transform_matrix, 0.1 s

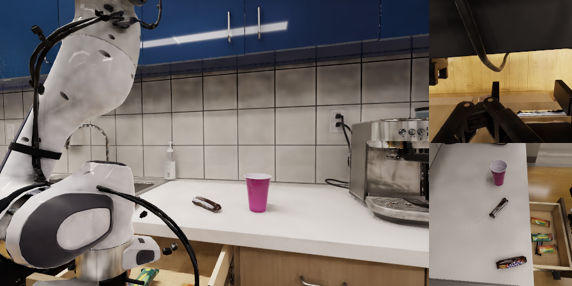R 247 -5 56, -7 1 -100, 5 100 0, 64. Camera -44 -259 444, 98 20 -3, 20 -98 -1
matrix: -0.996 0.051 -0.073 0.247 0.051 0.999 0.006 -0.005 0.073 0.002 -0.997 0.056; gripper: 0.064

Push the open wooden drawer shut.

matrix: -0.997 0.051 -0.049 0.255 0.051 0.999 0.005 -0.006 0.049 0.003 -0.999 0.057
